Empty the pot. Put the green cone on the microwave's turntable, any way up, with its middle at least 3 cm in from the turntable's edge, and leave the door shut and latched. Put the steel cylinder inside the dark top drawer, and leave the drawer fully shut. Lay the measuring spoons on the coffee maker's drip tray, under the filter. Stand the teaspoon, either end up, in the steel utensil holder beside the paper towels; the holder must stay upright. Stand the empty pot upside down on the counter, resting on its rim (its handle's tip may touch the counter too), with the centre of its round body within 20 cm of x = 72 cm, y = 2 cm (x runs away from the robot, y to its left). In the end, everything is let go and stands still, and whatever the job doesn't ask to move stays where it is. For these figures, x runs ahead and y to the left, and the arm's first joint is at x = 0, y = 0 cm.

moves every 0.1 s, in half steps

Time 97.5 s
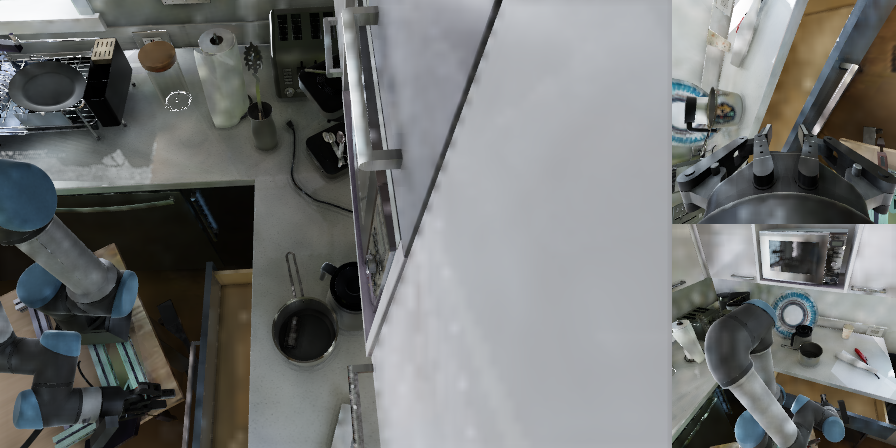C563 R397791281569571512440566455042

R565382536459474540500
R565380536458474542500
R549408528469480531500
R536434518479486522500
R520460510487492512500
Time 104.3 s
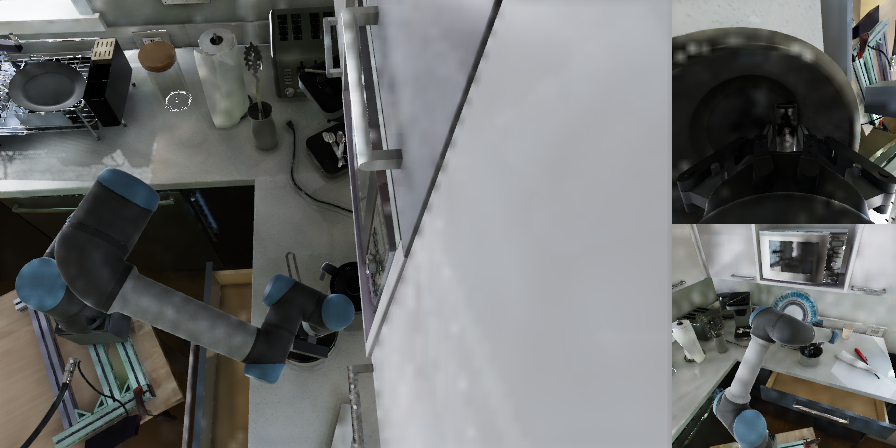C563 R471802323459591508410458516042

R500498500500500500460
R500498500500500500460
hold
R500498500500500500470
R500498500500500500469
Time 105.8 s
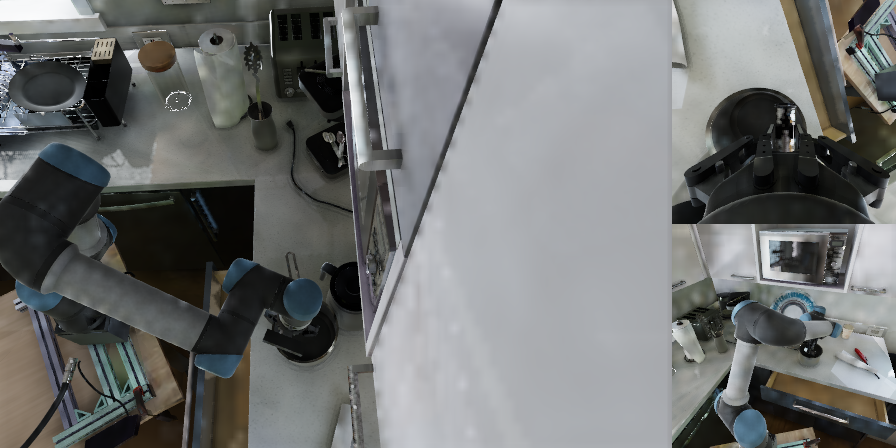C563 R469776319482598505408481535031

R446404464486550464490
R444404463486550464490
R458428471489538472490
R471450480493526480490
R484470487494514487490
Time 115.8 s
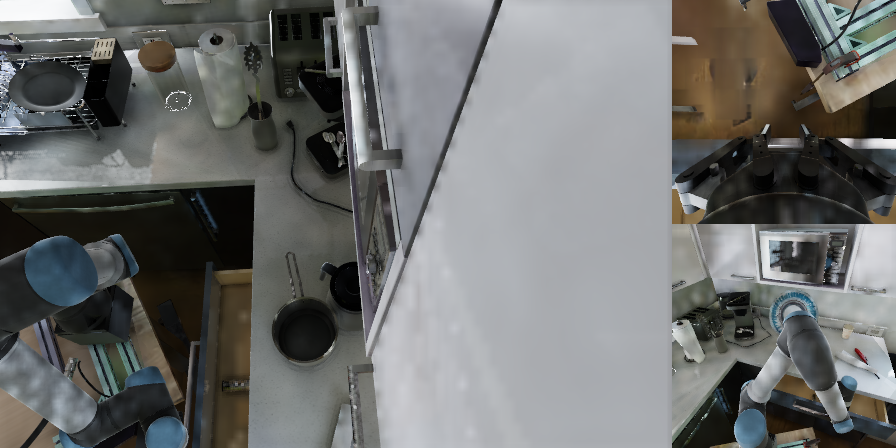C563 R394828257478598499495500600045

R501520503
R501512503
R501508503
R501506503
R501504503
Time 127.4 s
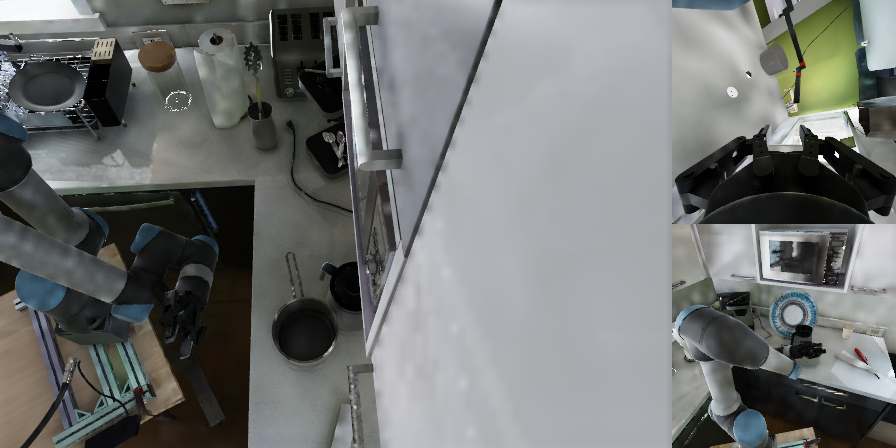C563 R424722298509455411531586460044

R669574584467412545500
R670606597480406546500
R661634610494402547500
R648658620506400550500
R628678629517402550500
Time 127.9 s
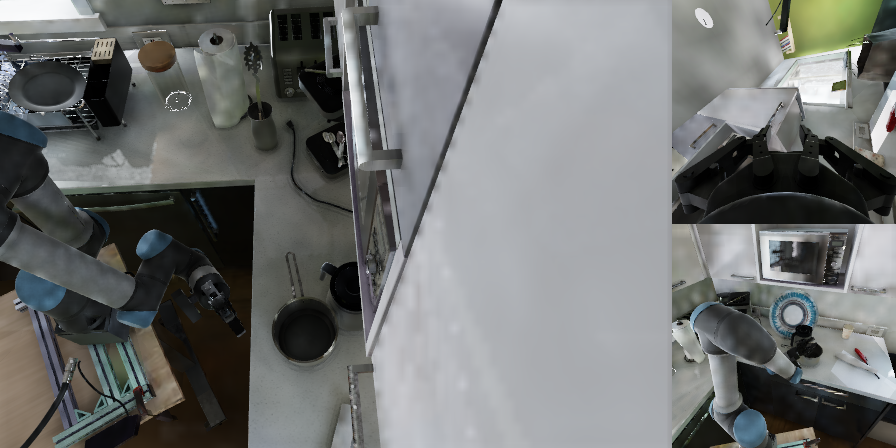C563 R449736313559454434530589465044

R604690635528404550500
R579694638537410549500
R554690637541418548500
R532680633545426545500
R513666625545436544500
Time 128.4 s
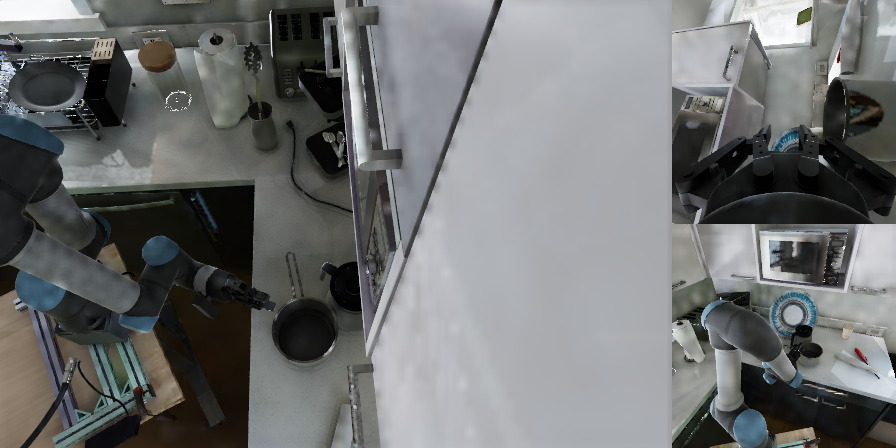C563 R461763333592482464517598492044

R500646614543446538500
R492624598538456534500
R488598579532466528500
R489572556524476520500
R491546535516486515500
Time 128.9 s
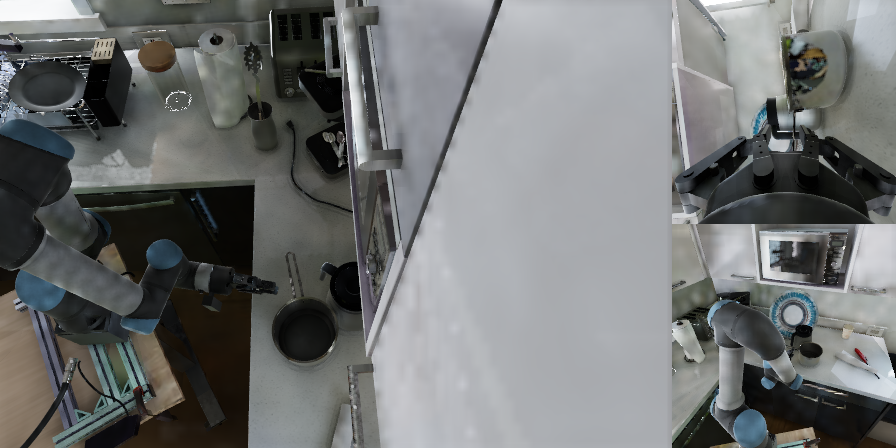C563 R460780348599502484500599513044

R493528517510492508500
R495516507504496506500
R497510501
R498508499
R499506497
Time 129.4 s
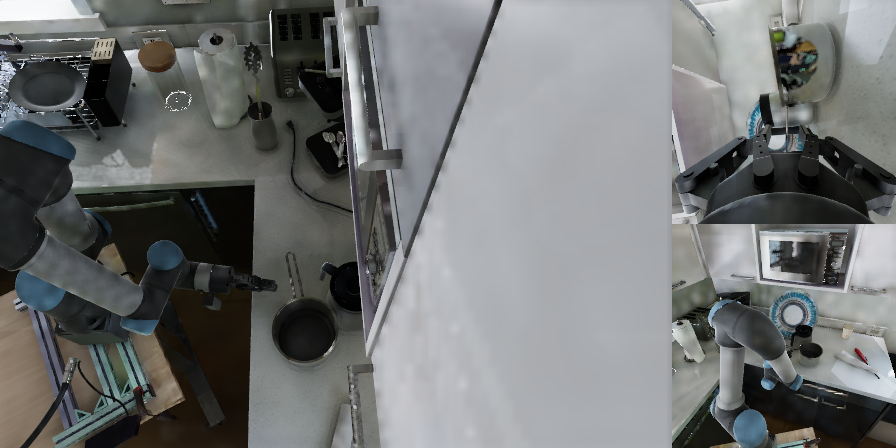C563 R460782349599505487497599516044

R501504498
R501504498
hold
hold
hold
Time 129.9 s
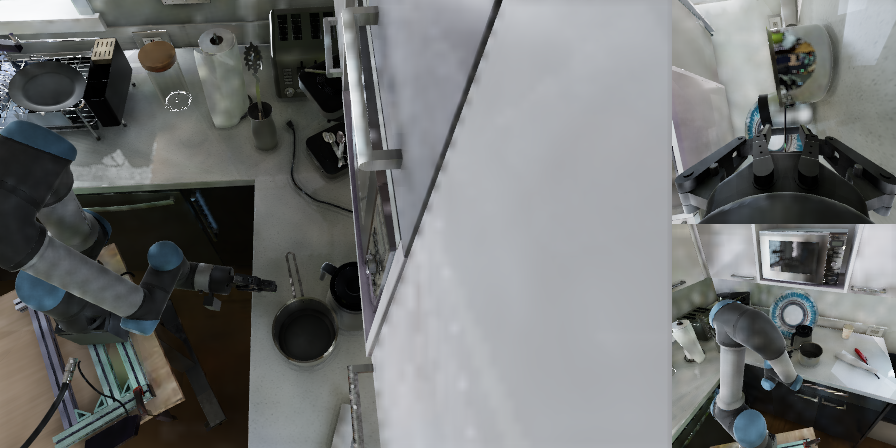C563 R460783349599506487496599516044

hold
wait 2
R525498497
R575504489
R624510484
R636514482
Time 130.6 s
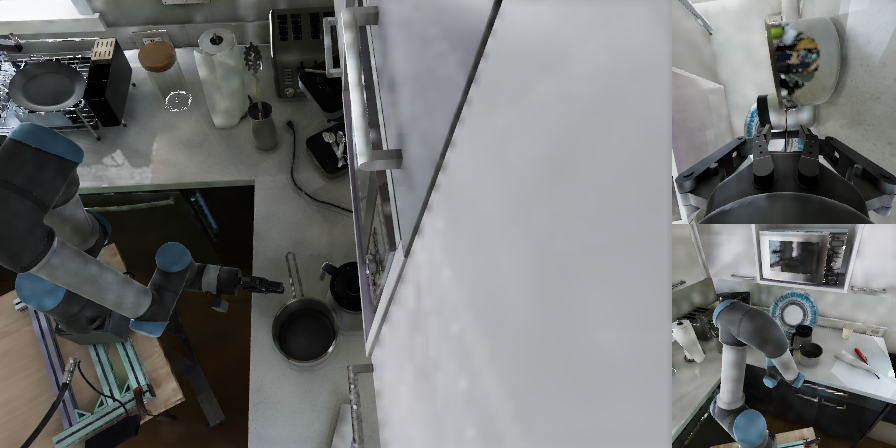C563 R467783348599506487496599515044

R610512487
R573510494
R539506498
R519504501
R508504501
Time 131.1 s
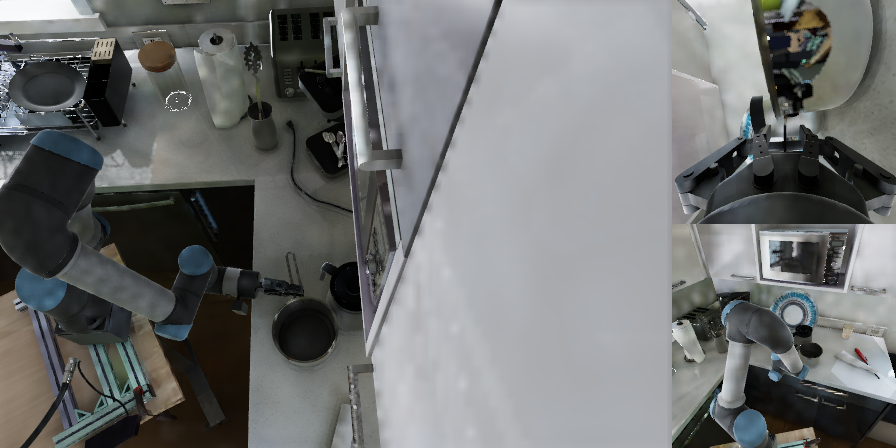C563 R478784346599505487497599515044

R503502503
R499502502
hold
hold
hold
R497500501500500500460
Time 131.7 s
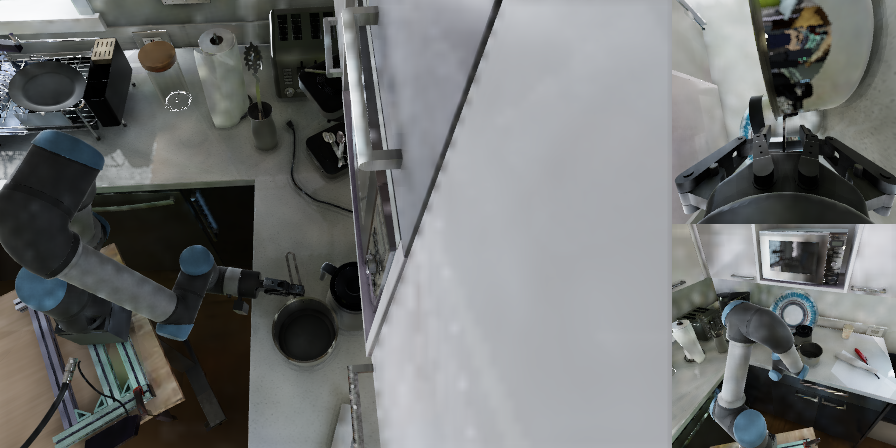C563 R478785347599506487496599515044

R497500501500500500460
R498500499500500500460
hold
R500498500500500500471
R500498500501500498486
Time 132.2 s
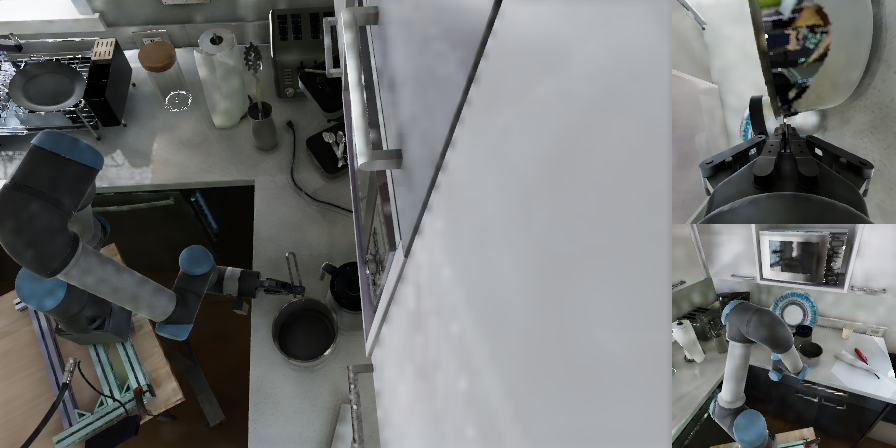C563 R478785347599506487496599515005

R500500500
hold
hold
R500500500500500500514
R483480495
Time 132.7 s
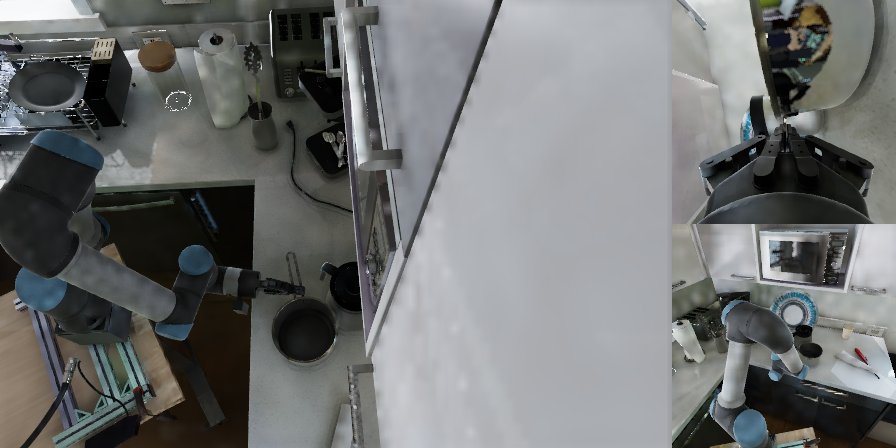C563 R478784347599505487497599516005

R464462492497500501500
R454450497483496500500
R449442504468494500490
R453446511455490500487
R456450519447488499487
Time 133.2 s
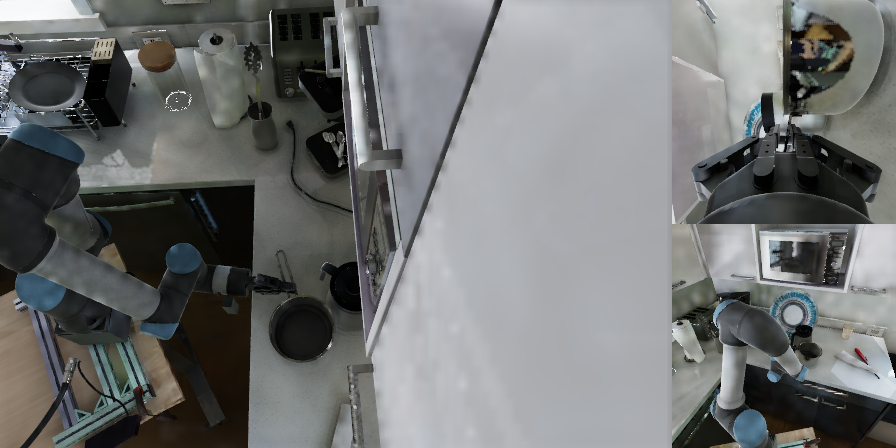C563 R472779347599505489496600506014

R461454523441486498487
R465454525439486497495
R467454524437486497500
R467454524438486495500
R467454524438484495500
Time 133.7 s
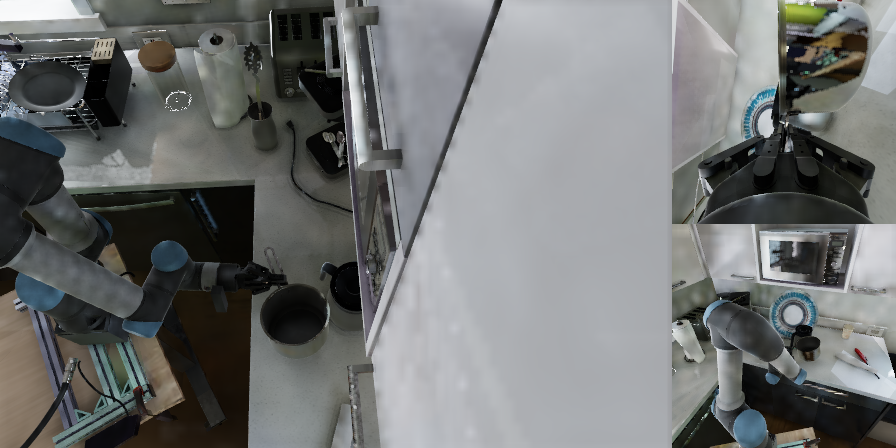C563 R466773351600502496497597475007

R467456524436484494500
R466456525436484494500
R466456525435484496500
R466456525435486496500
R466456525437486497500
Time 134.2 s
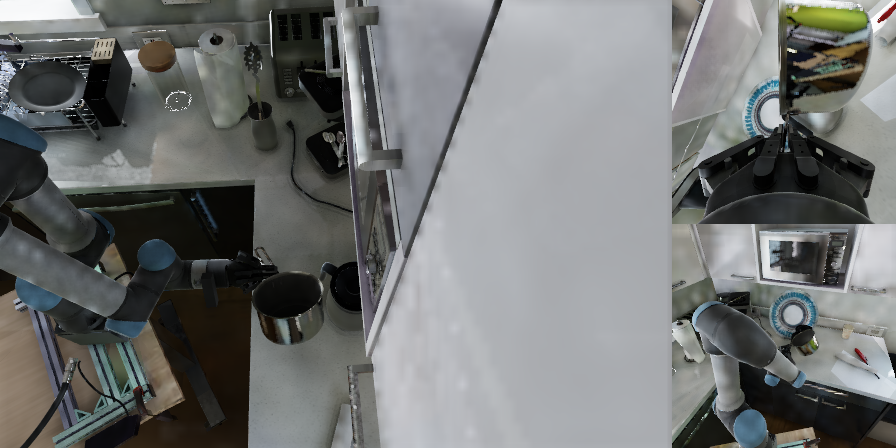C563 R461768355600501504501584445007

R468456526437486497500
R468458526437486497500
R467458524438484495500
R467458524436484494500
R467458524436484494500
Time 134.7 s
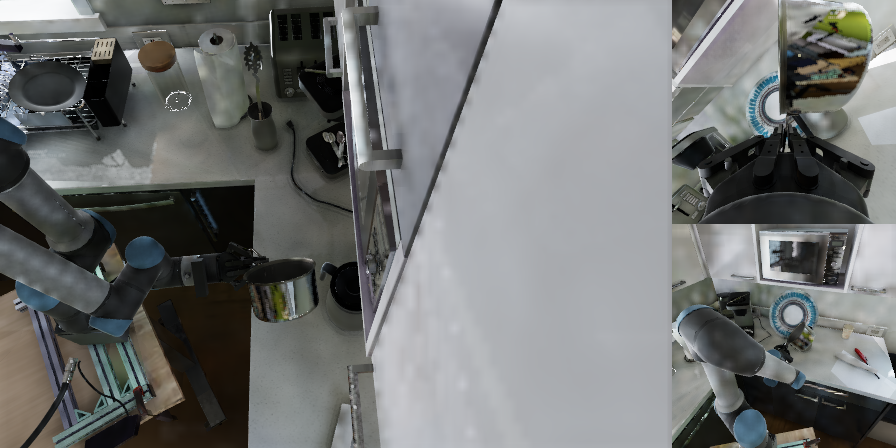C563 R456763359599502511508562422007

R466458525435486496500
R466458525435486496500
R466458525437486497500
R474466518452488496500
R483474511467492496500
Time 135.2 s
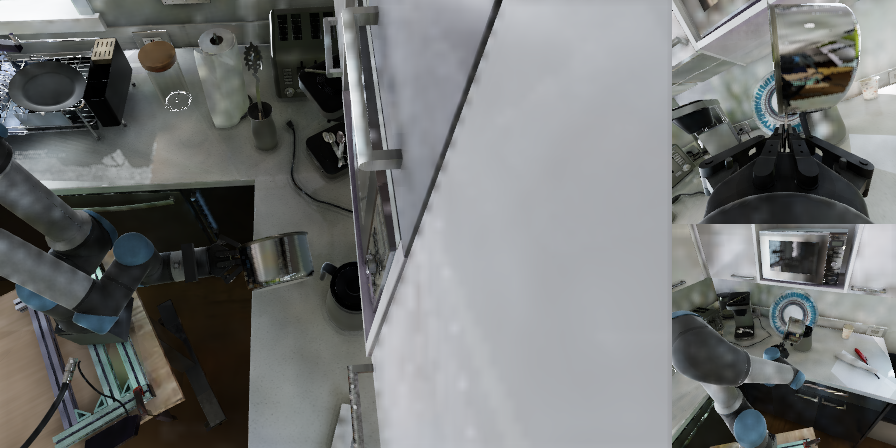C563 R450758363598506518514535407005

R491480505480496496494
R497486501488498497514
R500488500494500498500
R503490499
R503490499
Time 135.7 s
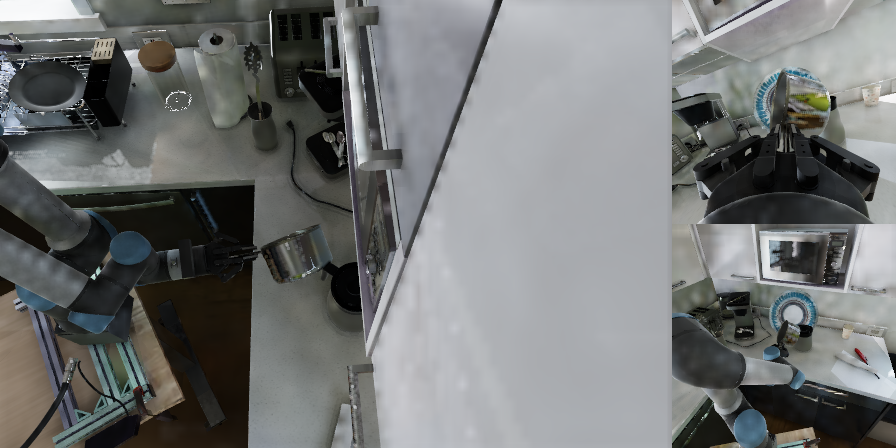C563 R449757364598506518516529406017

R503492499499500497490
R503496499500500500486
R502500501500500500486
R500502500500500500486
hold
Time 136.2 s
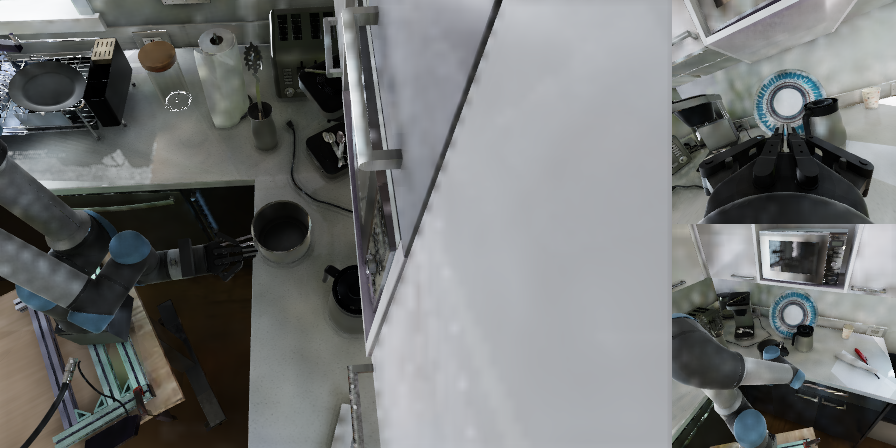C563 R450755363598505518516528405005

R500504500
R500504500
R499506502
R497504501
R497504501
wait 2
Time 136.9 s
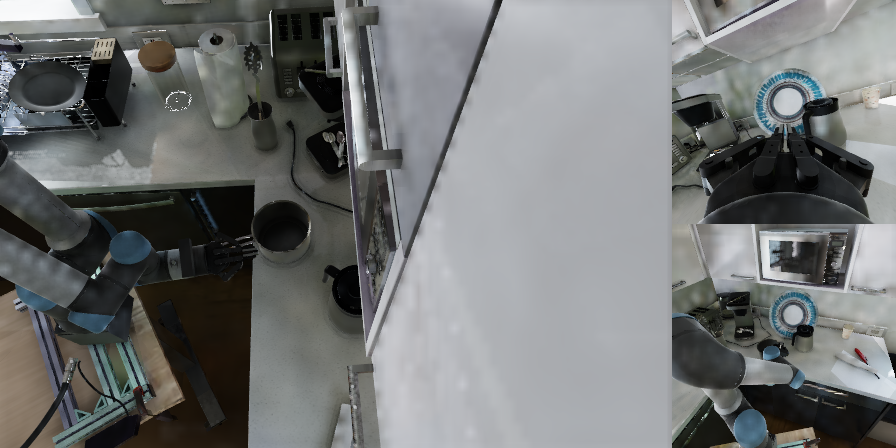C563 R450756363598506518516528405005

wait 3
R502498501
R504500501494502500495
R506500507485504500514
R508500512473508502500
R511502517462512504500
R511502521450514506500
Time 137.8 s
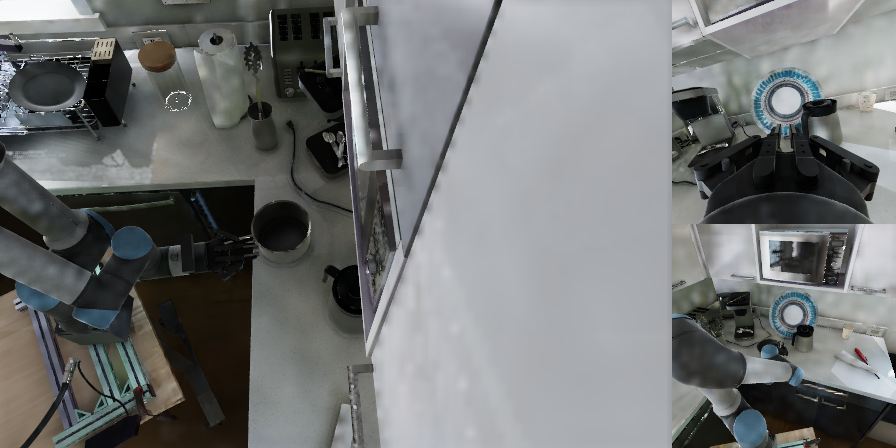C563 R450756365599508515513520403017

R509504527439516508490
R502506533429516511486
R496506537419518514486
R486504542411516514486
R476502544403516518500
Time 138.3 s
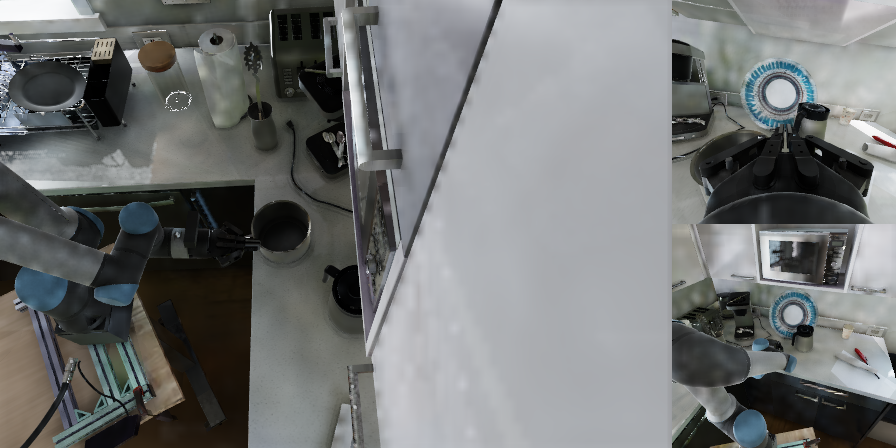C563 R450758370599517501504483402005

R465498544398514520500
R455492545394512523500
R444486545393512527500
R436480544395510527495
R430474541397508528514
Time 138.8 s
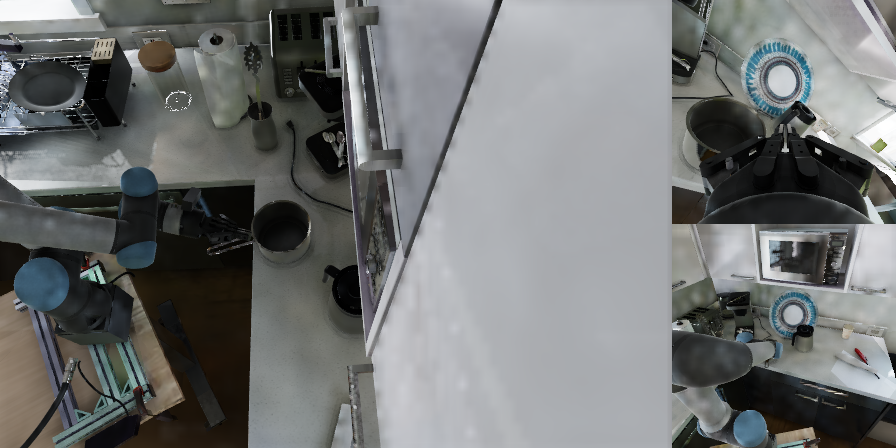C563 R443757376596524483503435424005

R425468537401508528500
R427466534408506526500
R429464528416506523500
R437464523427504521491
R448468518442502516486
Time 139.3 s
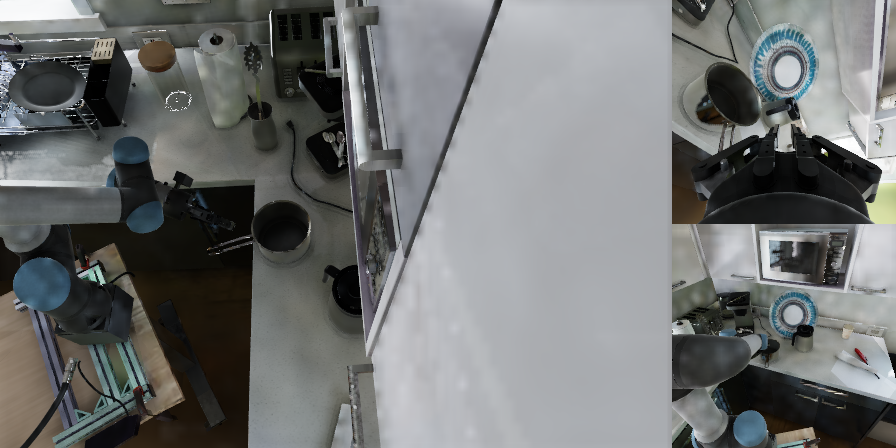C563 R433752381591525469512409461019

R461474513456502513486
R475482509473502509486
R487490506483500504500
R494494504492500503500
R499496504
